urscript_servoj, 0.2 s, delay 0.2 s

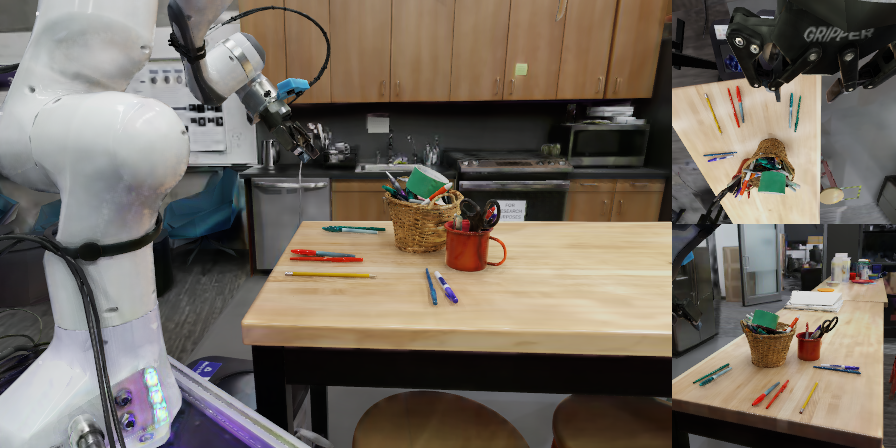R joints 12 16 22 -104 -49 107 -60, 597 190 189, 29 -58 -76, 91 42 2, 80. Camera -200 -502 306, 76 59 -26, 61 -79 -2
servoj([0.2065, 0.2818, 0.3830, -1.8206, -0.8619, 1.8758, -1.0425])
rq_move(26)

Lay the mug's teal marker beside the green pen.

servoj([0.2148, 0.3040, 0.3824, -1.7817, -0.8455, 1.8336, -1.0690])
rq_move(24)
